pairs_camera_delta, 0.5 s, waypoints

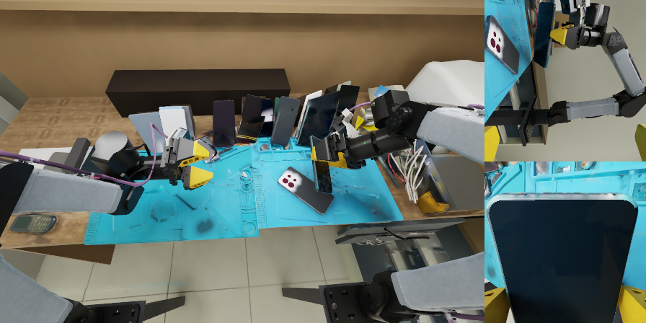R 223 -7 548, -62 25 74, 78 20 59, 72. L -85 9 467, 100 -4 7, 4 -52 -86, 92. Camera 565, 4 -53 -85

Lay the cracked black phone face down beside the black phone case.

R: position x=+131 y=+39 z=+35 rotation rx=-11.2 ry=+28.1 rz=-17.6 grip=-7 | L: position x=-1 y=+3 z=+5 rotation rx=-2.0 ry=+0.2 rz=+0.4 grip=+1
